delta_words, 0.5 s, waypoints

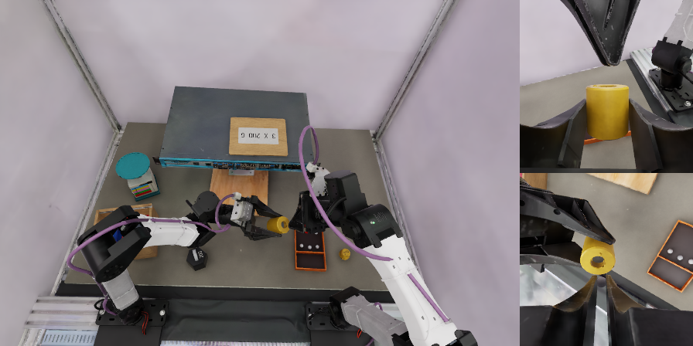R 109 696 324, -56 70 44, 83 44 34, 11. L 70 740 336, 97 -13 -19, -17 17 -97, 46. Camera 964, 2 82 57, 100 -3 0

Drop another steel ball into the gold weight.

R left 18 down 8 away 11 tipaway 1 cw 2 tipleft 2 close 6 L down 1 tipaway 0 close 46
